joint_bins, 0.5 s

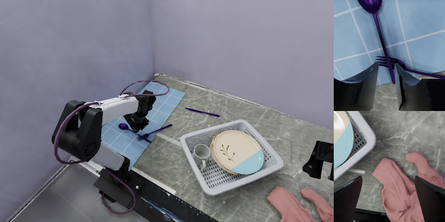R joints -9 64 70 -57 -12 -15, 267 -319 233, 65 11 -76, 18 -98 1, 86. L joints 3 76 46 -51 -27 -66, 220 365 64, 12 46 -88, 95 -31 -3, 27. Camera -120 6 703, 60 33 -73, 48 -88 -1

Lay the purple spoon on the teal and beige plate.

128 128 128 128 128 128 255 138 137 128 132 122 115 83
